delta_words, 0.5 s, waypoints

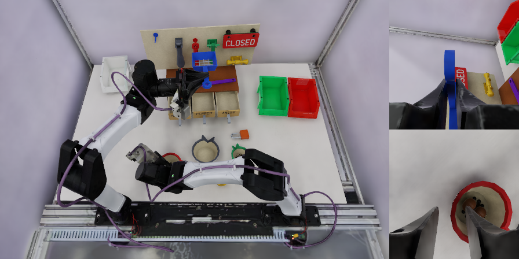R -159 887 326, -42 68 60, 68 -20 70, 36. L 16 605 524, 100 0 5, 1 98 -18, 9. Camera 957, -2 87 49, 100 3 0

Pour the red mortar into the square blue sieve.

R right 5 down 12 near 1 tipright 1 open 1 L tipaway 0 close 9
